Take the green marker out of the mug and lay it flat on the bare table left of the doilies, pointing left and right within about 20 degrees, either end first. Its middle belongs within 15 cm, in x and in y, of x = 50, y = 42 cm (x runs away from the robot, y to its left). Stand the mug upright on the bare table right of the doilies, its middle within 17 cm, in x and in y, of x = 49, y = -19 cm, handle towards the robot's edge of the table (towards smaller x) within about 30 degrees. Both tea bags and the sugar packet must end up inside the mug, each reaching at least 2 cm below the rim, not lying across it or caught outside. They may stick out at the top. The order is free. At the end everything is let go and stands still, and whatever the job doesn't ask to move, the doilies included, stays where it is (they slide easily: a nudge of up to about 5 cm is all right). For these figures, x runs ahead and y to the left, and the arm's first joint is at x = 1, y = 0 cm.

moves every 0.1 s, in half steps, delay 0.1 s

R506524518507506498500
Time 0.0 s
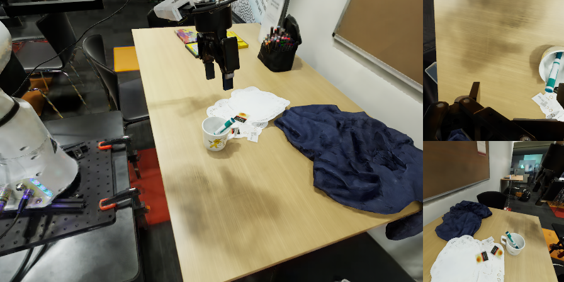C547 R511571358516596477461528588088e396465334

R513548535514512495500
R519570550521516493500
R514560544516514495500
R514562547519516495500
R518564552521518493500
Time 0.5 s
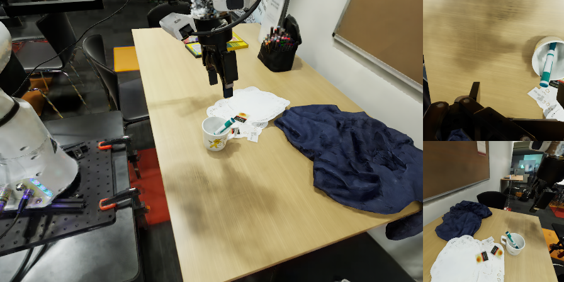C547 R513580363518597483467522592088e401465335

R520568556523518493500
R519574560523520493500
R520574559523520493500
R516562551519516495500
R514554544516514495500
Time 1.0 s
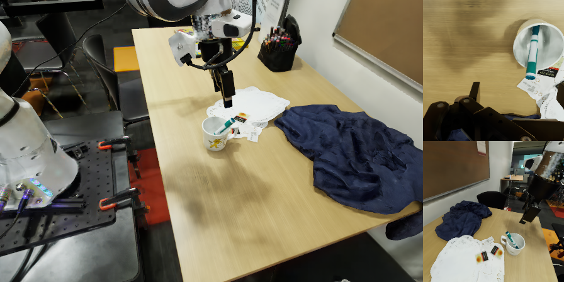C547 R516592372521597493477512597088e410466338

R513544538515514497500
R511536534514512495500
R511528529512510497500
R508524526510508497500
R506520522508508499500
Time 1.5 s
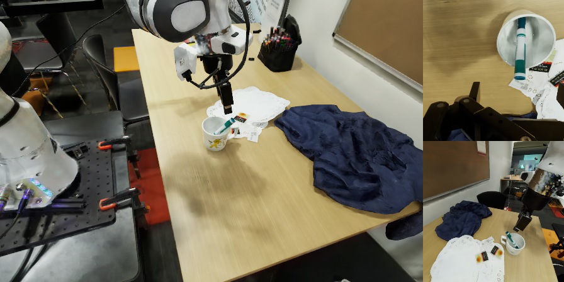C547 R518600377523597499483505598088e418468340

R506516522508508499500
R507516521507506498500
R508512519507506498500
R506512518507506498500
R506512518507506498500
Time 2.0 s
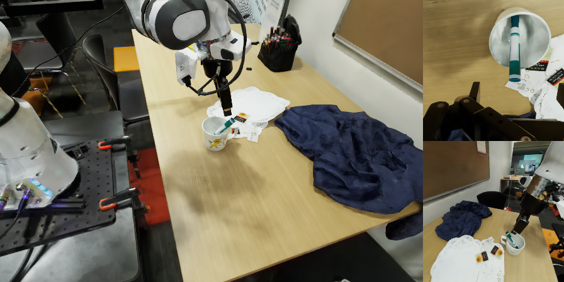C547 R519603379524597501486502599088e421468341

R506508515506504499500
R503506512
R504502511
R504500511
R504498511
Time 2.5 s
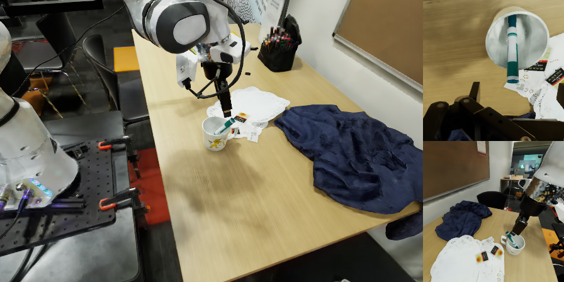C547 R519604380524597502487501599088e422469342

R505498509
R504500508
R504500505
R503500502
hold
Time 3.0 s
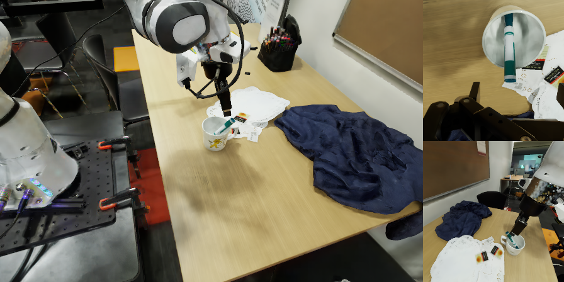C547 R519604381525597504488499599088e422469342

hold
hold
hold
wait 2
R508528499498500499468
R516554499498500499468
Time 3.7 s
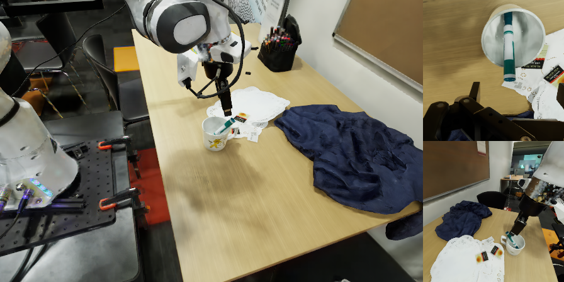C547 R520604381525597504488499599086e424469342

R521576499498500499471
R527588498498500499481
R525572497500500500492
R521552499
R517528498
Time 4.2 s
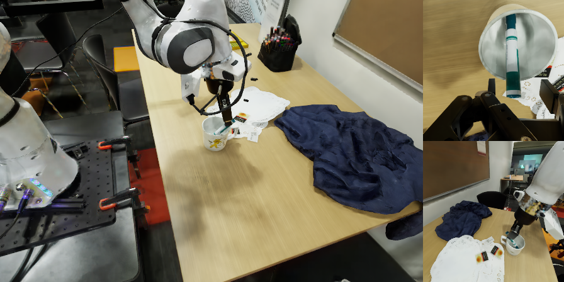C547 R522616382524597504489499599055e433473344

R514514498
R510504497
R505500496
R504498495497500498460
R504498495497500498460
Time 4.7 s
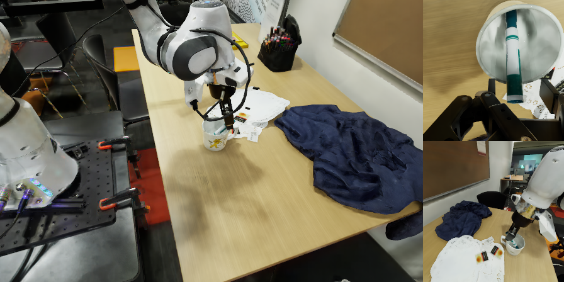C547 R523619382524597505489498599054e437475345

R502498494497500498460
R502498494497500498460
R502500494498500499468
R501500496498500499478
R501500498498500499481
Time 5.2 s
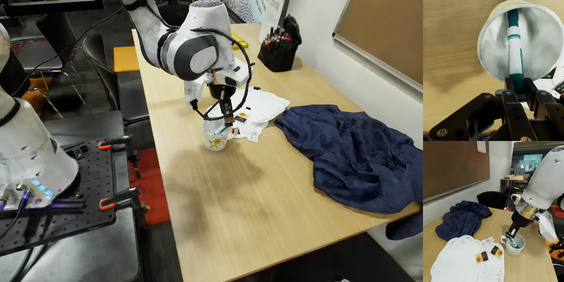C547 R524619382525597503489499599019e437475346

R501500498500500500481
R500500500500500500481
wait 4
R503474500
R503450500
R508414499
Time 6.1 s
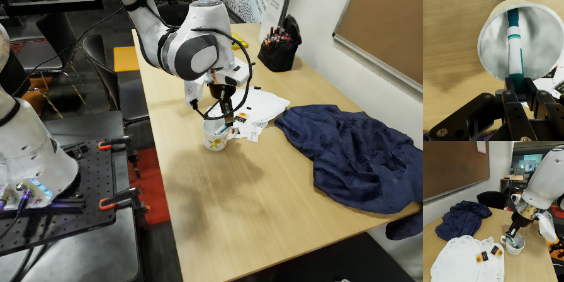C547 R524618382525597503489499599019e436475346

R507386498
R504368495
R499364494
R492402494
R485442493
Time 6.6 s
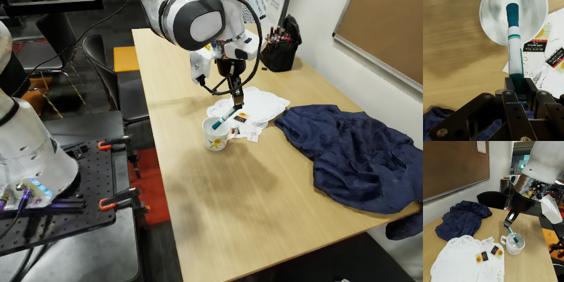C547 R529600382527596503490499600019e427470343

R481478495
R481496495501498506490
R481500495501498506490
R482500496499498504490
R485498496
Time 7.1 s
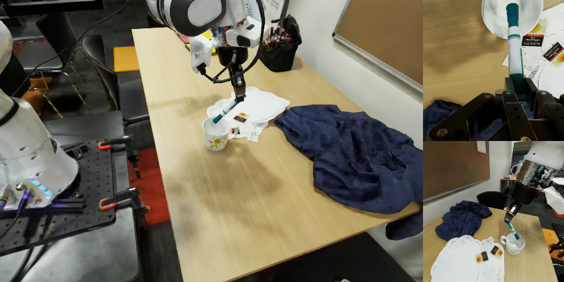C547 R529595382526596503490499599019e422469342

R488496496
R491494495
R494494498
R497496498
hold
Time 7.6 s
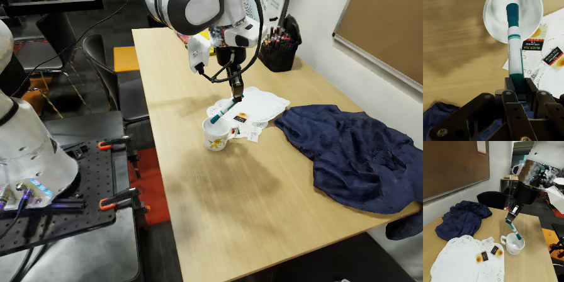C547 R527595382525597503489500599019e421468341

hold
hold
hold
R483504525505512509490
R465506549511524516490
R466504550509522515490
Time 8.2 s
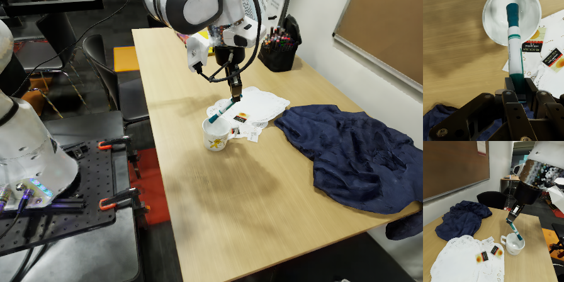C547 R525595382523597504491498600019e420468341

R462500565511528516490
R459498572512534520490
R469498559511528516490
R465500564511530519490
R462504569512536520490
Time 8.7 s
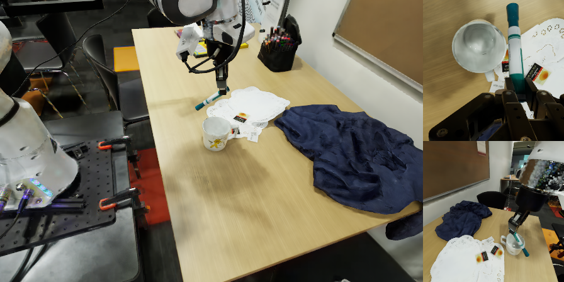C547 R516596393513599508508491599019e419468343

R470504558511530516490
R468510564511532519490
R463518570511536521490
R475516559509530517490
R472526565511532519490
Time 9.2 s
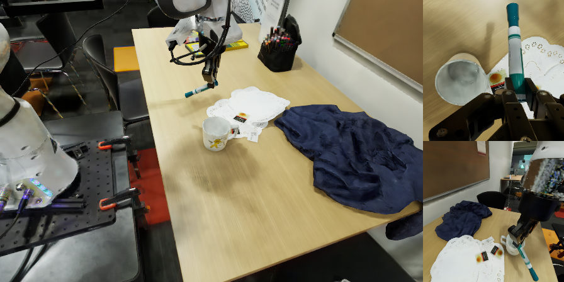C547 R507597402504599513527486595019e419468345

R469534569513536523490
R479530557510530520490
R475538562510532520490
R473544568513536523490
R480538558511530519490
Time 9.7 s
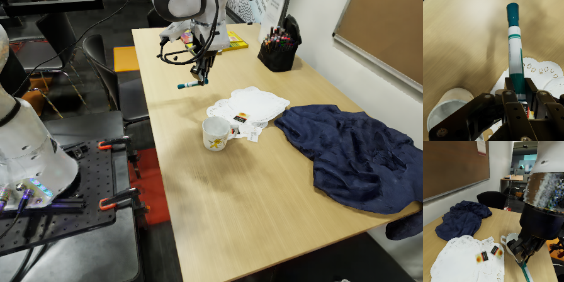C547 R500601411495598521545484588019e421469347

R479546562511532519490
R480552565511536521490
R487546556508532516490
R485554562509534517490
R480558568511538519490
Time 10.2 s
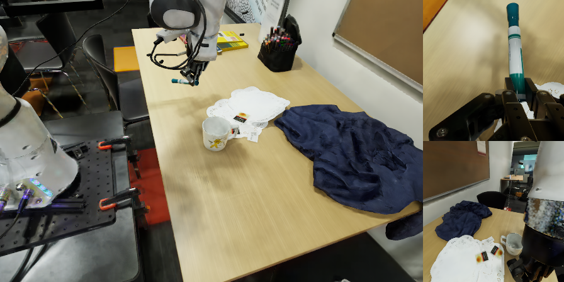C547 R492608420487595529562485577019e426471350

R487550559509532515490
R483554561509534517490
R480558565511538519490
R487550556509532515490
R483556558509534517490
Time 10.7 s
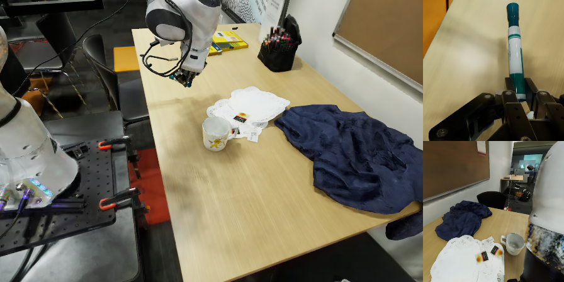C547 R485615429482590539577488563019e432474353

R481560564510538520490
R488552554508532516490
R486558557509532517490
R486562557511534519490
R490554548509530515490
